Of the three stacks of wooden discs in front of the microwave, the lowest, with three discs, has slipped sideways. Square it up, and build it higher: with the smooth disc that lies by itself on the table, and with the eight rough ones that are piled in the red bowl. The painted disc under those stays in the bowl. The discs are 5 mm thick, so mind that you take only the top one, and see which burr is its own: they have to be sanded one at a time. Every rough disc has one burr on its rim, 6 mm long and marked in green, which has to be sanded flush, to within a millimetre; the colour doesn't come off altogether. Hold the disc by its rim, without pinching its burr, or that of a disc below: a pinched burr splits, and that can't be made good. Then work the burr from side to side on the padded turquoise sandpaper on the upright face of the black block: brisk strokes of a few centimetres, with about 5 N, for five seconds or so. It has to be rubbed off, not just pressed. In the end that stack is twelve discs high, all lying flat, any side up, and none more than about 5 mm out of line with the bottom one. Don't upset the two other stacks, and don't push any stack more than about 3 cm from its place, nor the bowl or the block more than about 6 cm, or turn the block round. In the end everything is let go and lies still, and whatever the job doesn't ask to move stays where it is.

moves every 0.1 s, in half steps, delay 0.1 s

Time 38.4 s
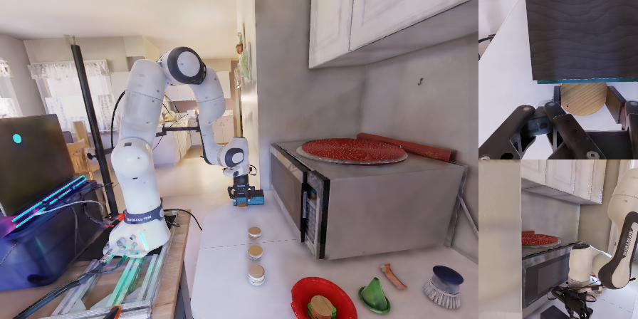C516 R498621475500600497600500497050e451462431

R499498504
R499498504
R499498504
R499498504
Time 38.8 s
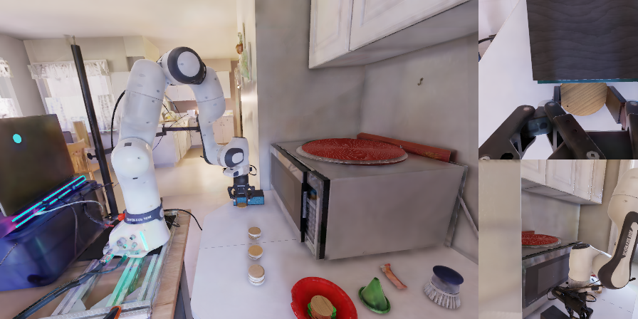C516 R498621475499600497600500497050e451462431

R498488493503500500490
R499478480507500498490
R503464440507490498490
R507448398504480498490
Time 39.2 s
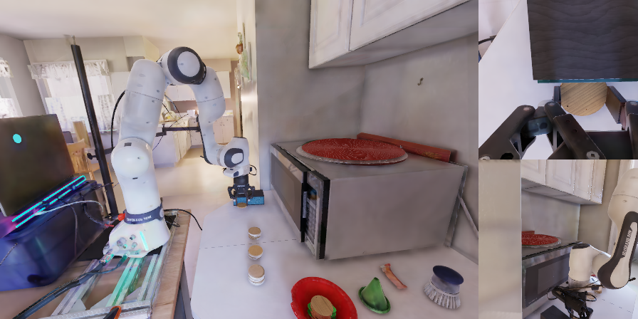C516 R498620475499600499600501498050e450462430

R515448345501470499490
R519454305499464499490
R515466283497458497490
R510474282496456499490
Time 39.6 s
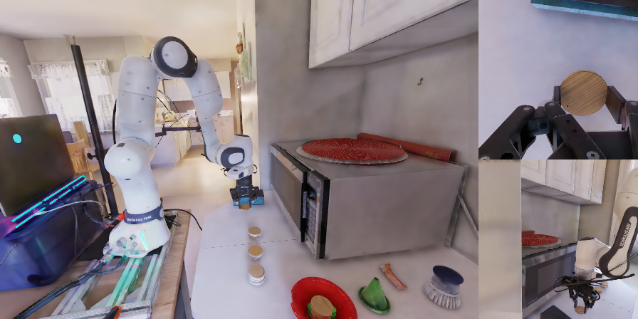C516 R503615458500600501599500514050e446458421

R506478286497454500490
R507480292497454500490
R508480293497454500490
R507480294497456500490
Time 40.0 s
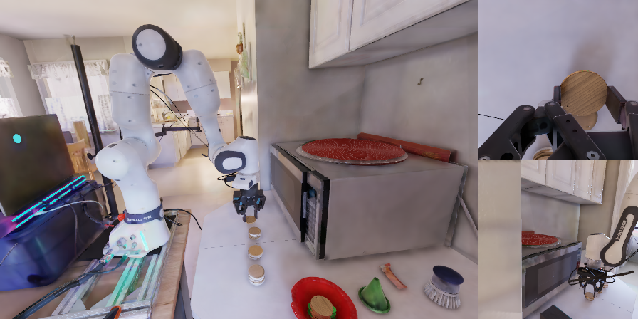C516 R507613428501600501593499538050e443455411

R502486320497460500490
R498492346497466503490
R493508396497476503490
R491524430499482504490
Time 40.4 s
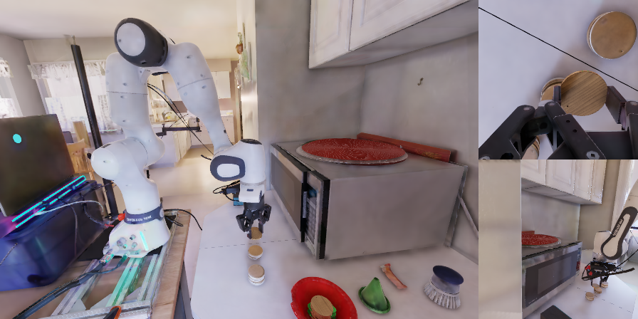C516 R510611403502600500583498555050e441454405

R490534461499490504490
R490542475499494504490
R491540478
R491534478
